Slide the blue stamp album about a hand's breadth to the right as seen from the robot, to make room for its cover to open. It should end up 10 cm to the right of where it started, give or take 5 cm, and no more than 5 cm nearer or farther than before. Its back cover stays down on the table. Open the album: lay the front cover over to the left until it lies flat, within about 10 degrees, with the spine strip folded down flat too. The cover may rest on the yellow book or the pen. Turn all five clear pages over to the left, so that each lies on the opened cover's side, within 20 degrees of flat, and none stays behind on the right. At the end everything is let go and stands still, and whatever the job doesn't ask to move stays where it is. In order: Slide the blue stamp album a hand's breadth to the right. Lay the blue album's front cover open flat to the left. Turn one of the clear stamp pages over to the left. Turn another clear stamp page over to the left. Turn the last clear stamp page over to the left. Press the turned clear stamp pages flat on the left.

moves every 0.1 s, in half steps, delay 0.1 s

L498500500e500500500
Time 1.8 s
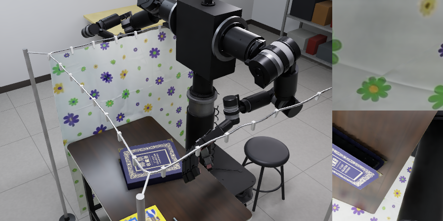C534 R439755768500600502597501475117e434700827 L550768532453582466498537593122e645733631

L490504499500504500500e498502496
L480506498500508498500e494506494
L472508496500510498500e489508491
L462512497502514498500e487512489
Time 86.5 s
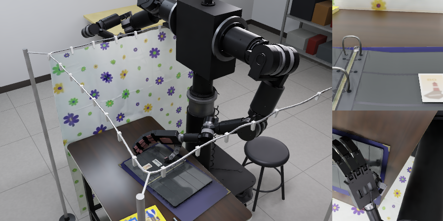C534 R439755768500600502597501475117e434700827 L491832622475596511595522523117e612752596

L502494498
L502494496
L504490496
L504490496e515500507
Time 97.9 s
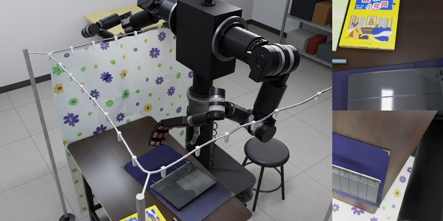C534 R439755768500600502597501475117e434700827 L520778583523587544593467517117e608748601

L523554514531456506500e584486556
L534558503530452502500e584480556
L546562495528450500500e582474554
L559564484524448498500e582468552
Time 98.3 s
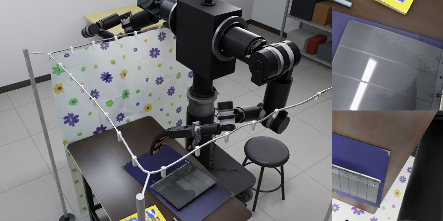C534 R439755768500600502597501475117e434700827 L524789585500575567584464540117e626745612

L574566474520448495500e578464550
L586568469517448491500e574460547
L598566467513448491500e567456543
L608562466509452489500e563454541
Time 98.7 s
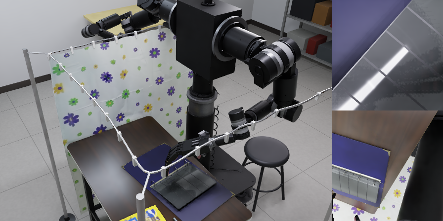C534 R439755768500600502597501475117e434700827 L540803578474565571562455564117e642737622

L612558468509456487500e555456534
L610550470505458488500e548458530
L606542474503464488500e542460527
L599534481501470488500e536464521
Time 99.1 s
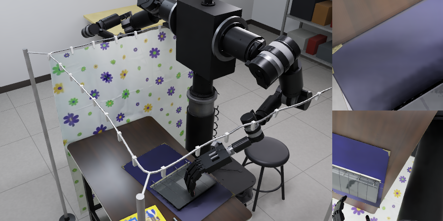C534 R439755768500600502597501475117e434700827 L562814571457565563534447578117e653728630

L583524484501476490500e527470518
L561518489501484492500e519480511
L534510493500490496500e510488505
L512504499e504494504
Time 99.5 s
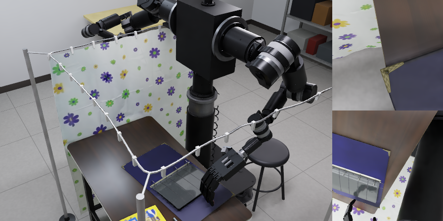C534 R439755768500600502597501475117e434700827 L578819568452568556517445582117e658723633

hold
hold
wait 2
L498512502
L496522504
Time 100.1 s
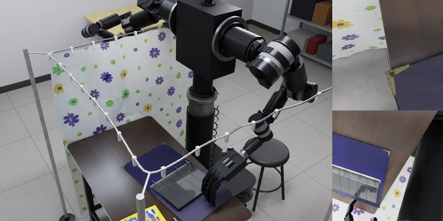C534 R439755768500600502597501475117e434700827 L579819568451568555516445582117e659723633

L496520504
L494520506
L491522511
L489514511
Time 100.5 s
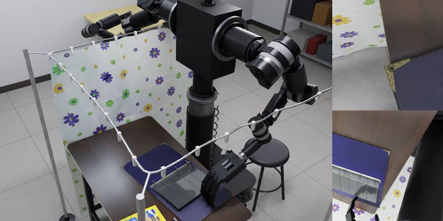C534 R439755768500600502597501475117e434700827 L578824569451568555516445582117e659724631

L489506511
L489502513
L491500513
L489500511
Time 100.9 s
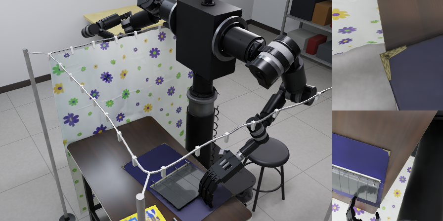C534 R439755768500600502597501475117e434700827 L575825571451568555516445582117e657724632

L489500513
L483500515
L479500520
L483500515
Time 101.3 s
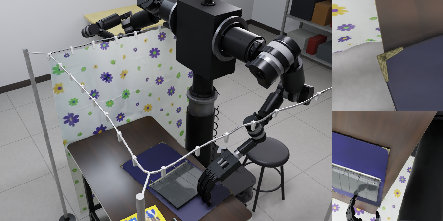C534 R439755768500600502597501475117e434700827 L573825574451568555516445582117e655724634

L485500515
L481500517
L483500513
L483498513
